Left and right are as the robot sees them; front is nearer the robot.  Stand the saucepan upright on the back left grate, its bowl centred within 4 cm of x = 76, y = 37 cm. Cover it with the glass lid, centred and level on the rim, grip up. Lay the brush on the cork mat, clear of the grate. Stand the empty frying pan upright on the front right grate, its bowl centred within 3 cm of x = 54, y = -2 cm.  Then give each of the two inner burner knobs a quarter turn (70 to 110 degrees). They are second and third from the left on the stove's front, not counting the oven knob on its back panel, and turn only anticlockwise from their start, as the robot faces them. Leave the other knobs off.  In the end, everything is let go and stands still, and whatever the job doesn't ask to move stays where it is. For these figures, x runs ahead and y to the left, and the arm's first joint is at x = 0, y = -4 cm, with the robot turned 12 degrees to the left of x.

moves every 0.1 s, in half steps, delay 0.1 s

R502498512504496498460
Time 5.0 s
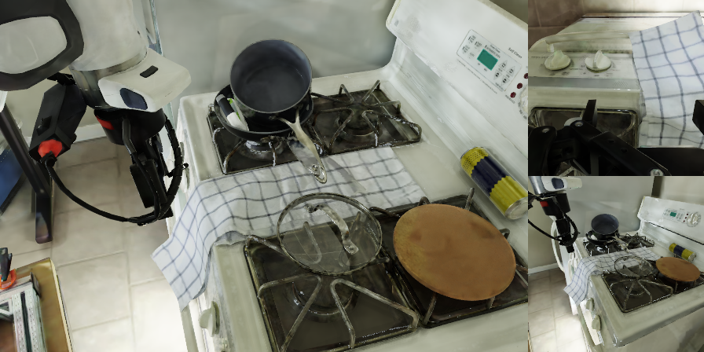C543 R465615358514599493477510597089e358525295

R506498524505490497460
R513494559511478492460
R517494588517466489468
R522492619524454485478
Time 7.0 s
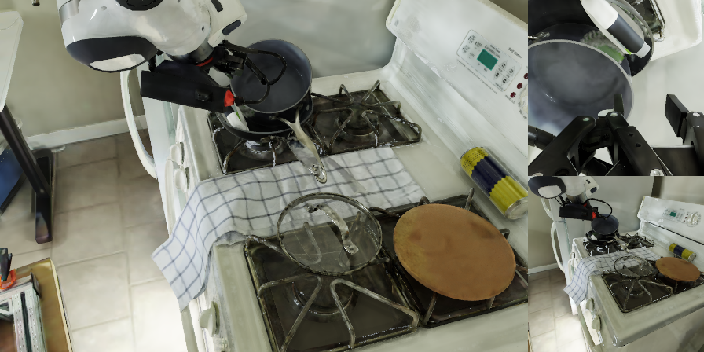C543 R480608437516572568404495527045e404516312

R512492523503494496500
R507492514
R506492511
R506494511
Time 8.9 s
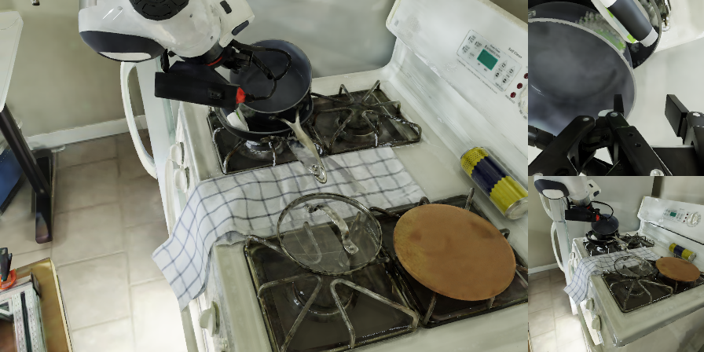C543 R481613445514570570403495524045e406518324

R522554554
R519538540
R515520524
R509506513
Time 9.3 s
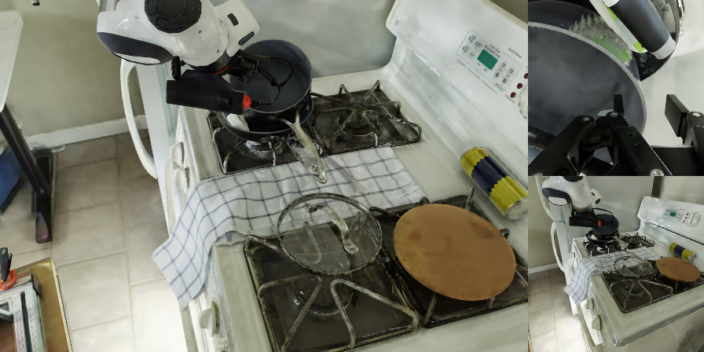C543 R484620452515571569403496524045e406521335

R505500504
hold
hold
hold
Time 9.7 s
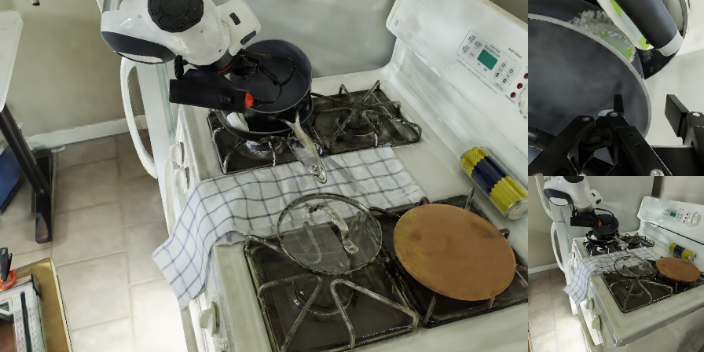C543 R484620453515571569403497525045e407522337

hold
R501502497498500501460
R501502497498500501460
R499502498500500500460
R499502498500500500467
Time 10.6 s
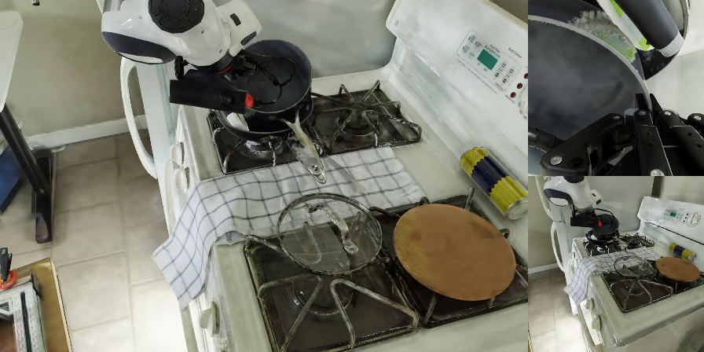C543 R484620453515571569403496525006e407522336

R499500498500500500495
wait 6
R500496500
R503492501
R509476504
R516458509497500499495
R530430514493500499495
R545400517493500499495
R555384518492502497495
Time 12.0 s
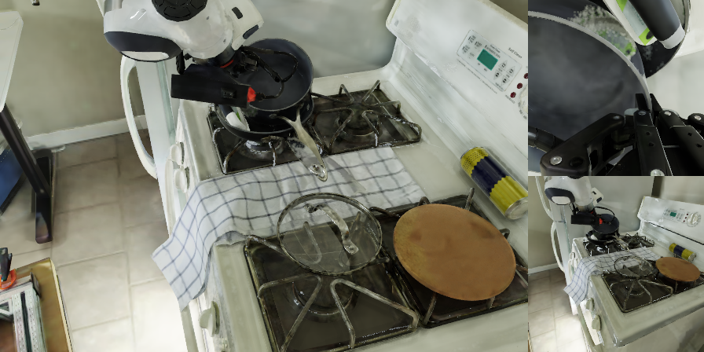C543 R486617454514574566403497524006e407521336

R561376517492502497495
R553392515492502497495
R541410513495502498495
R526436511
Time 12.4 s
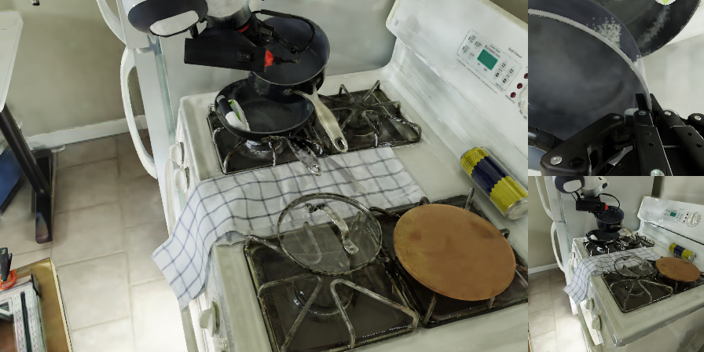C543 R493605455514578562403499523006e408521334

R517454511
R512464510
R512468510
R512466510
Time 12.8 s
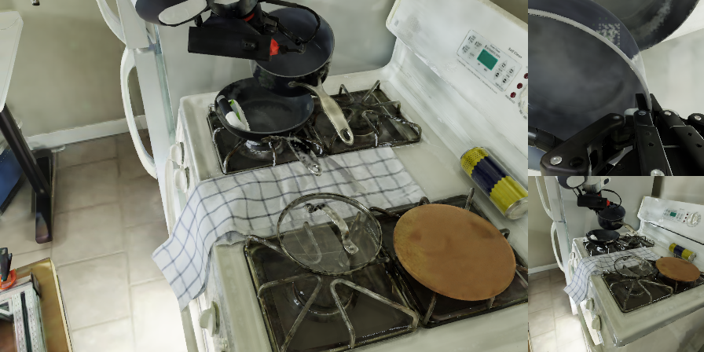C543 R494603455514578561403499523006e408521333

R512466510
R509470509
R506478506
R500488504
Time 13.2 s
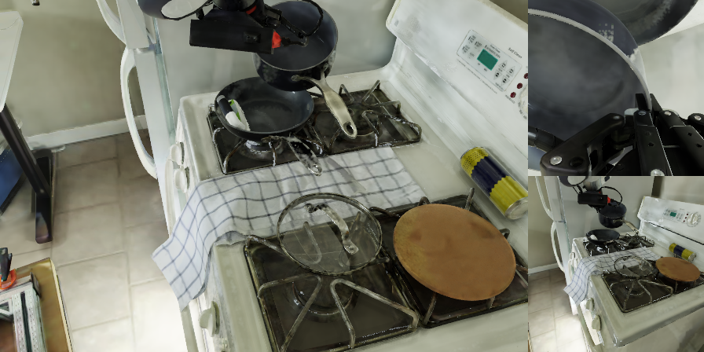C543 R495599456515578561403500524006e408521333

R496498502
R496502500
R497502499
R499502498
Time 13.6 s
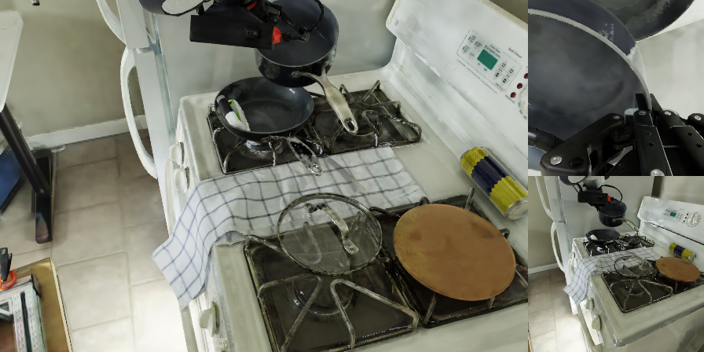C543 R495599456515577561403500524006e408521333

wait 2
R511504499494500501495
R522504500489498501495
R552506504477496503495
R583508511466494504495
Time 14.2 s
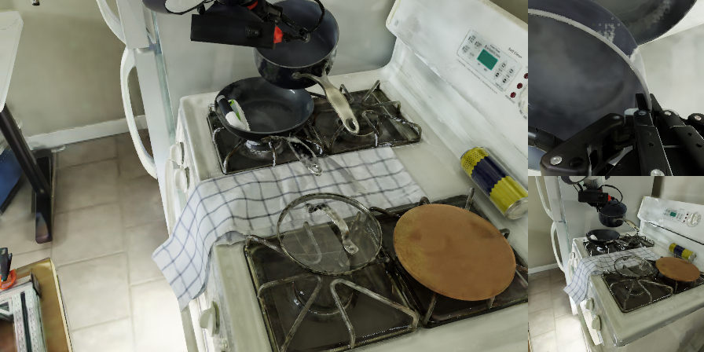C543 R496599455513581558403499523006e410522336

R623522519457494505495
R653538528450492504495
R661566535453494500495
R658588543457494500495
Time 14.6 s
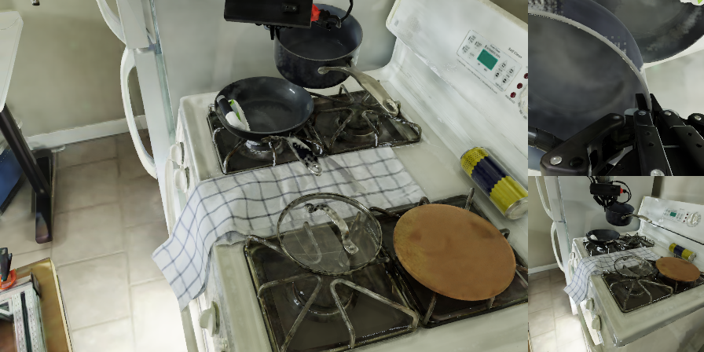C543 R511601453506592539402499518006e417530347

R634602549468496499495
R611602552478496498495
R580592548487496498495
R554586537494498501495
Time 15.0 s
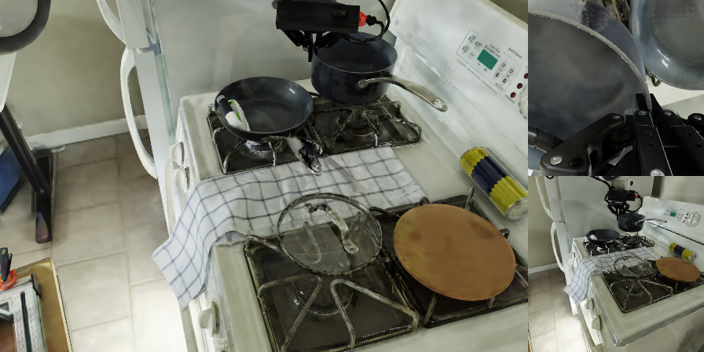C543 R527615456507597525401503516006e429546362

R535574527
R525564518
R519548515
R515538512505502502495
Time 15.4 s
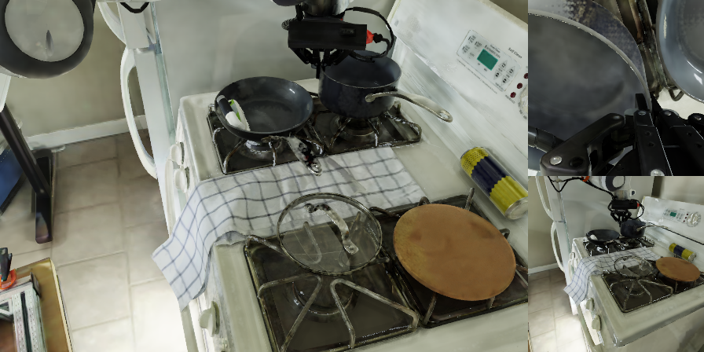C543 R530625458506597522401503515006e433554366

R514526513507502501495
R514522513507502501495
R512518510508502503495
R512516510506502503495
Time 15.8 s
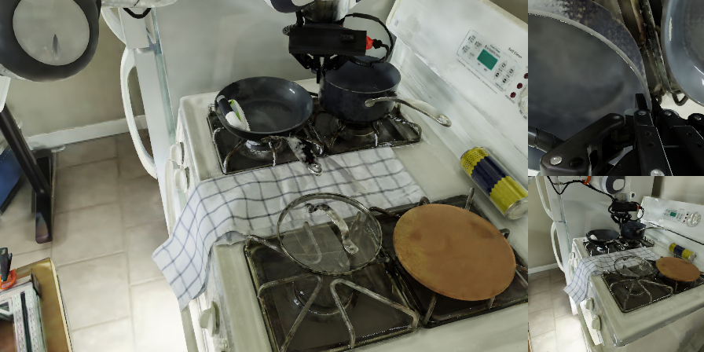C543 R530627459507597522401504515006e434555366

R511516508506502503495
R512516510506502503495
R512516510506502503495
R512512510505502502495
R508512507
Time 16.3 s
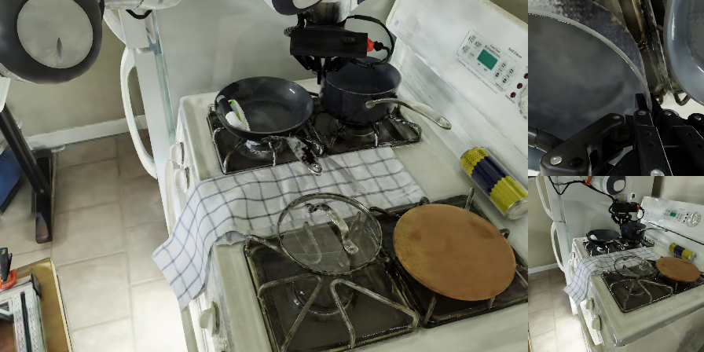C543 R532628459506597523401503515006e435556366

R503510505
R498510505
R495508503
R494508501
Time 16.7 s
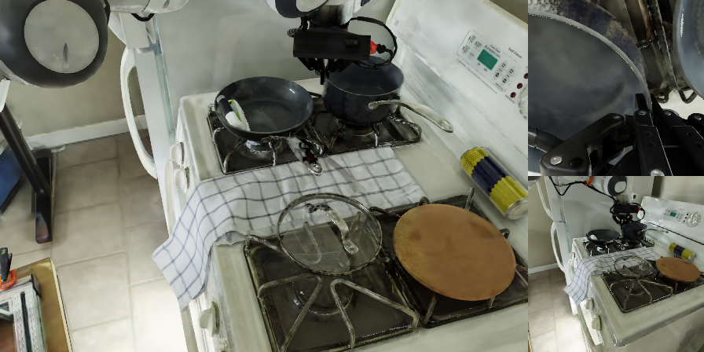C543 R533628460507597525401503516006e436557366

R496506500
R495506498
R495506498
R495506498
R495506498
R495506498
R495506498
R495506498
R495506498
R495506498
R497504499501498502540
R497504499500498500540
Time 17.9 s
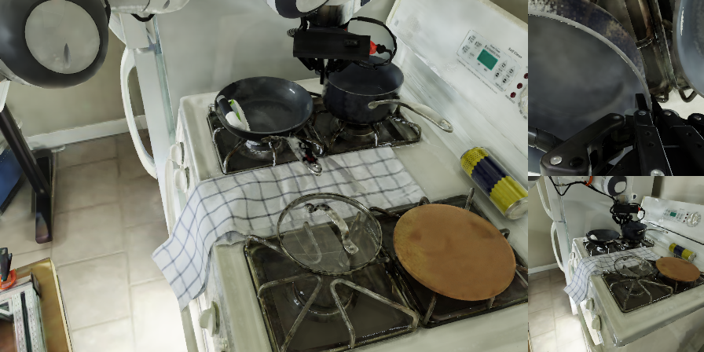C543 R532628460506597525401502516007e436557366

R498494496500498500538
R504476491499498498529
R501446481499498498520
R495422473499496498511
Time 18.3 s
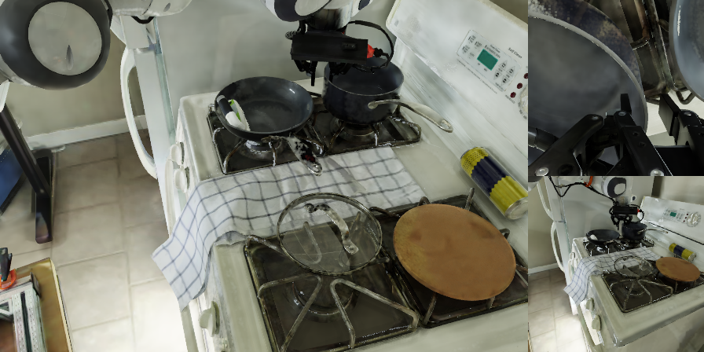C543 R531630461505597525401501516042e435556366

R467398454498490501500
R444382437498484501500
R408384415494474501500
R377392400492468502500
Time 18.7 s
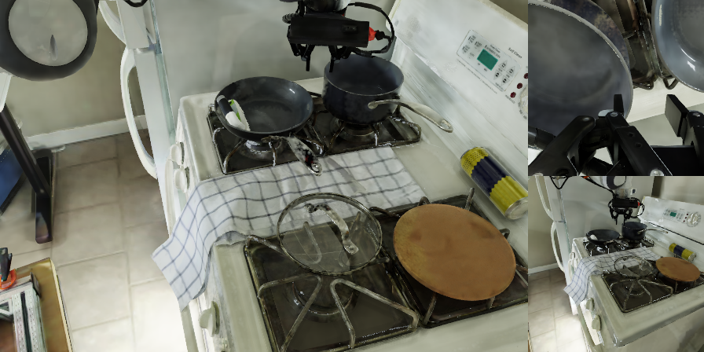C543 R527617458503596527401501511045e432549362

R352420391490462503500
R339442384491458505500
R335480381492454506500
R334506379494452506500
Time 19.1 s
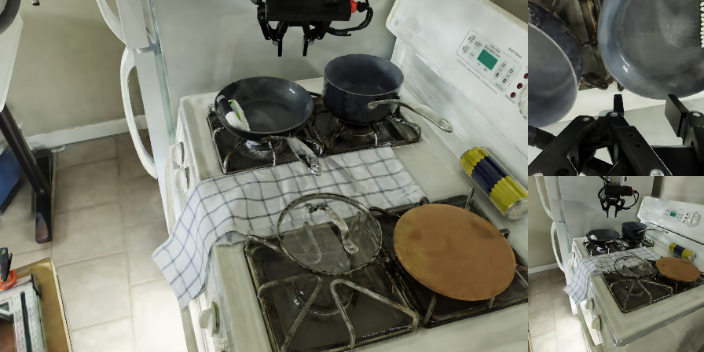C543 R508606448497597524400498493045e422534351

R350522387496454505500
R365528395496458502500
R398522414499468498500
R425514431500474496500
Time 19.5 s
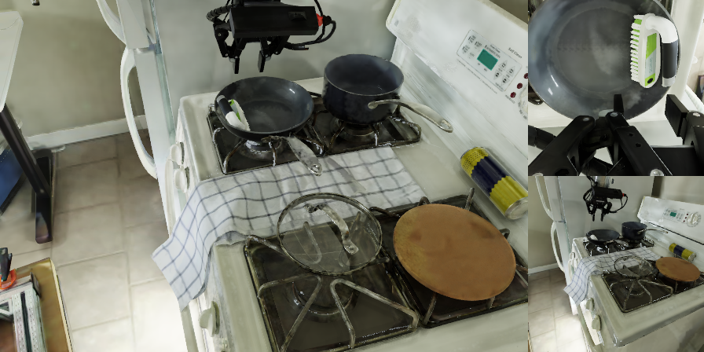C543 R488611437487597520404492474045e415525340

R457504448501482493500
R479498461501488493500
R493494470501492493500
R500492475500494491500
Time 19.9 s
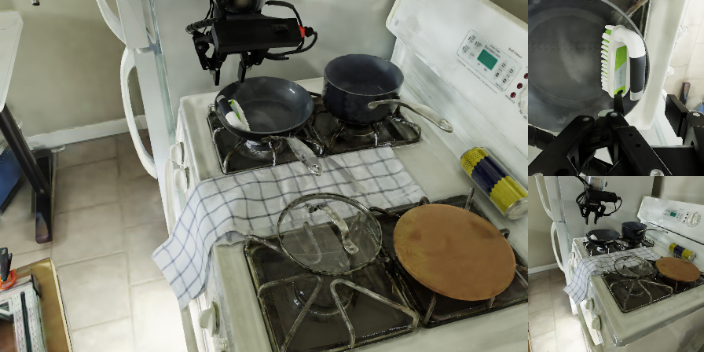C543 R482612433485597520405492469045e412522334

R502492478500494491500
R502492478500494491500
R500490482499496494500
R500492487
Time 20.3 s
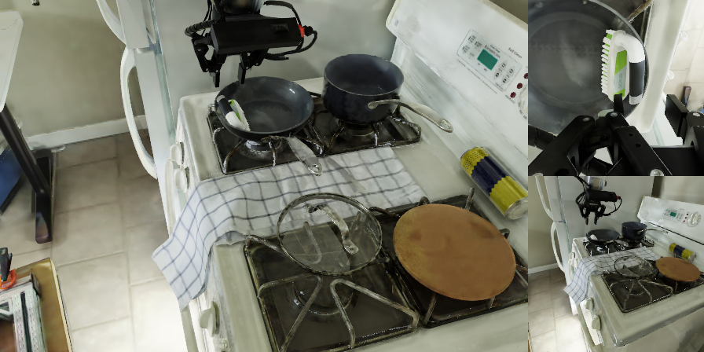C543 R483612432487597519406494467045e412521332

R500496491
hold
hold
R504504503
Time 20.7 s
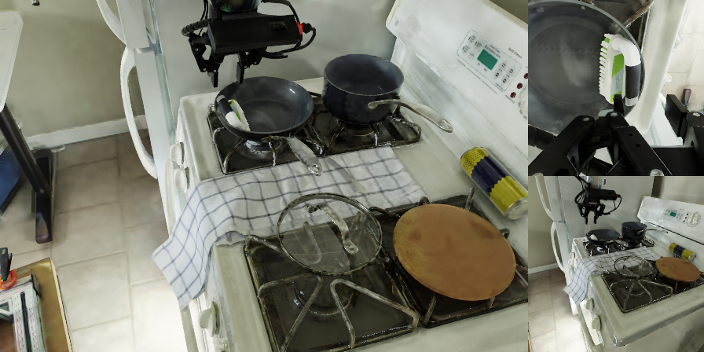C543 R482611430488597519406495466045e411521331

R504502503
R504500503
R504500503
R504500503
R504500503
R504500503
R504500503
R504500503
R504500503
R504500503
R502500504
R502500504
R502500504
hold
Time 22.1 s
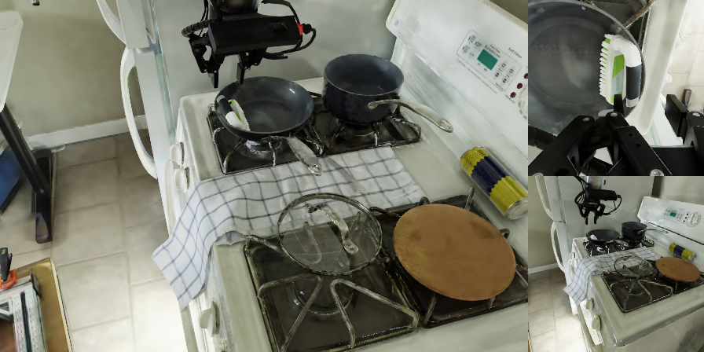C543 R483611431488597519406495466045e411521331

hold
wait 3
R496512502
R495524503
R491556509504498503500
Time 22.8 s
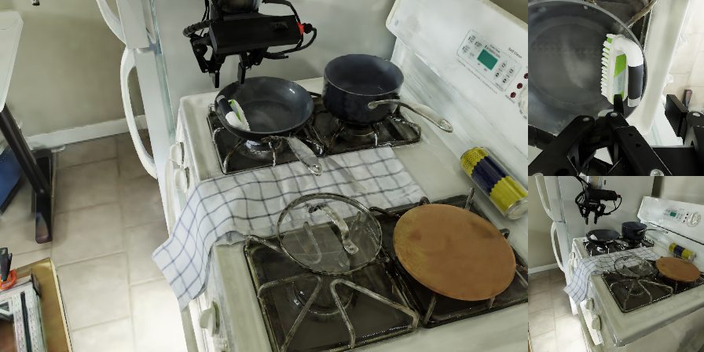C543 R483612431488598519406495466045e411521332

R489582517
R483594520506496503500
R480594522506496503500
R482570517508496503500
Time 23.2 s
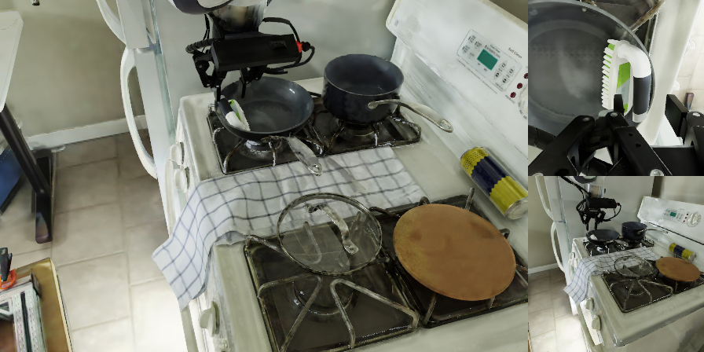C543 R482624433488598518406495467045e413523336

R484546513508496503500
R488522507508496503500
R488506504508496503500
R490502503508496503500
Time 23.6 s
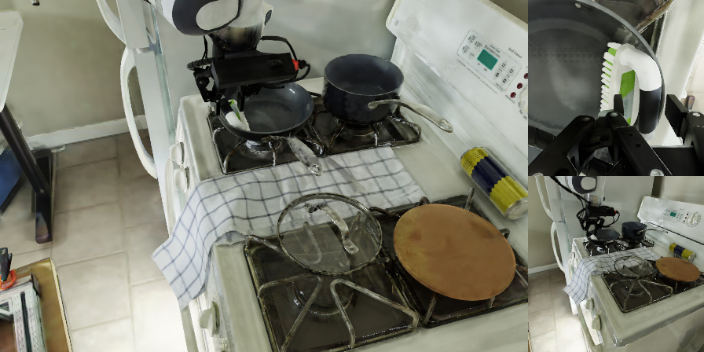C543 R482629434488598517406494466045e413524339

R490500503508496503500
R490500503508498503500
R490500503508498503500
R491502500508498503500
R491502496
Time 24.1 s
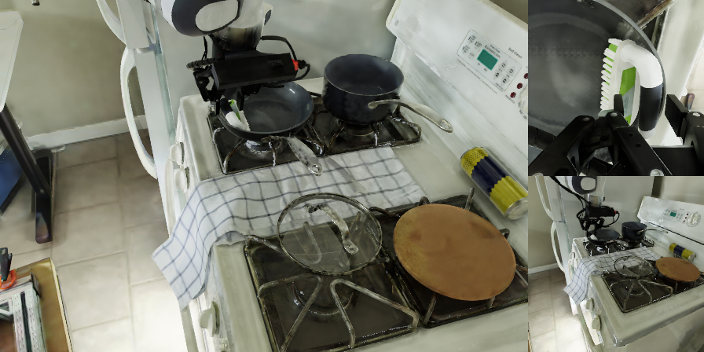C543 R481630435487597519406495465045e413524339

R492498493
R493494495
R494492497
R497494499
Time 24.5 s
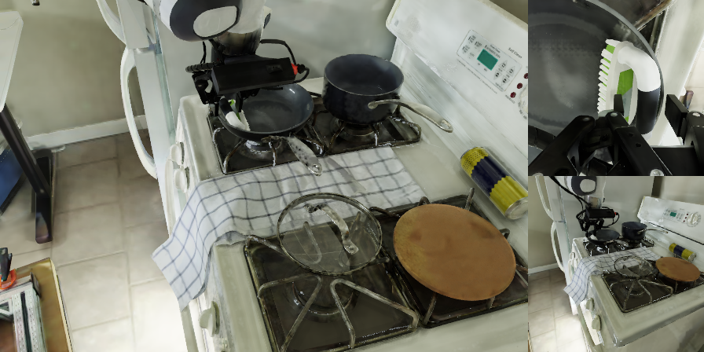C543 R480630434487597521407495465045e413524338

hold
hold
R503504501
R503504501
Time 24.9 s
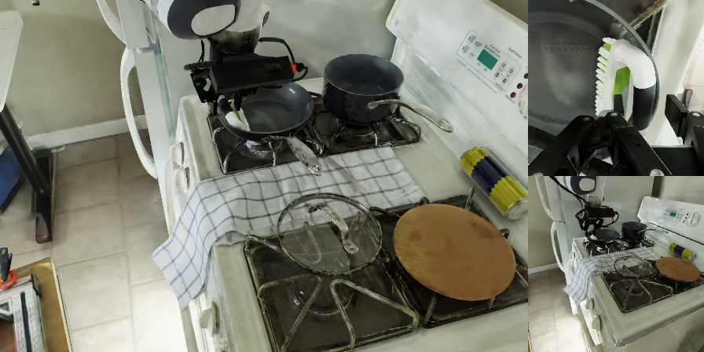C543 R480629434487597521407495465045e413523337

R503504501
hold
hold
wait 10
R501498502500500500460
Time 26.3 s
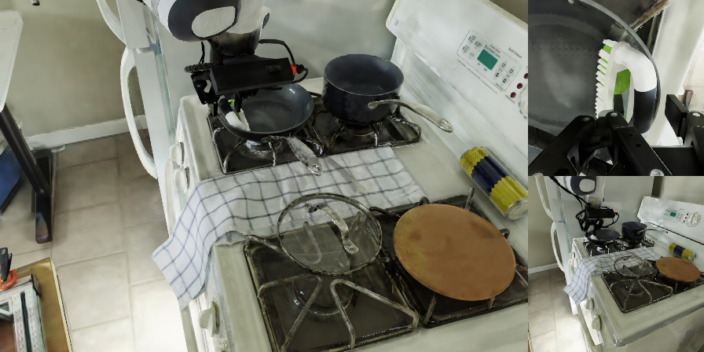C543 R480630434487597521407495465045e413523338

R501498502500500500460
R501498502500500500460
R501498502500500500468
R501498502500500500477
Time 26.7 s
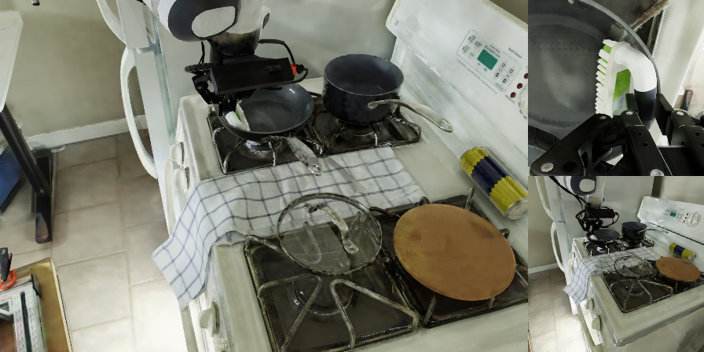C543 R480630434487597521407495465019e413523338

R501498502500500500482
R501498502500500500482
R501498502500500500482
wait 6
R498496501
R498494501
R499480498
R499466498
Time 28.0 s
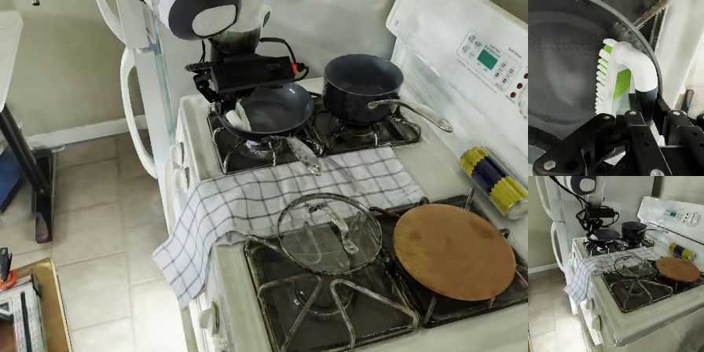C543 R481629435487597522406496465018e413523338

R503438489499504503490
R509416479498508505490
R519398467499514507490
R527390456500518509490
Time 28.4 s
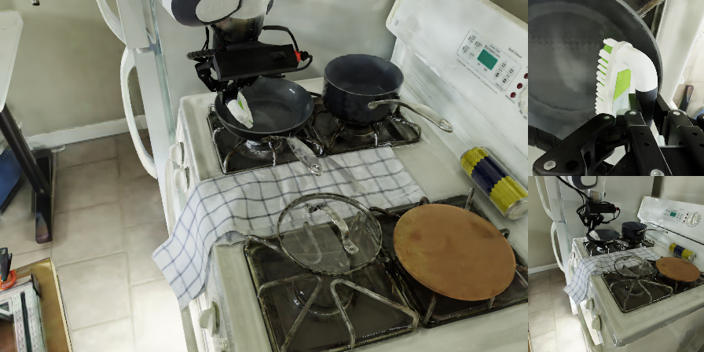C543 R483620435486596523406494466015e413523336

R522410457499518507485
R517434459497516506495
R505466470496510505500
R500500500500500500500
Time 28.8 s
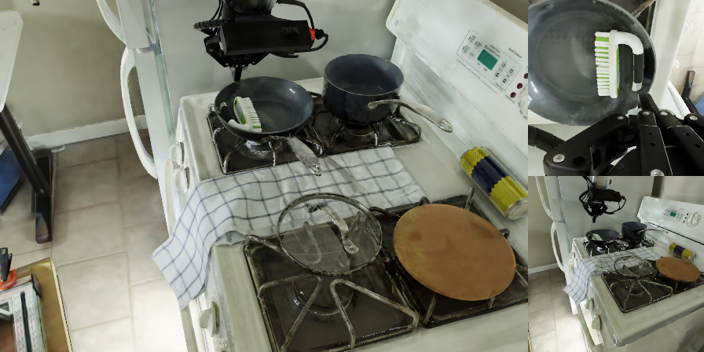C543 R487608432484595527404492472000e413521332

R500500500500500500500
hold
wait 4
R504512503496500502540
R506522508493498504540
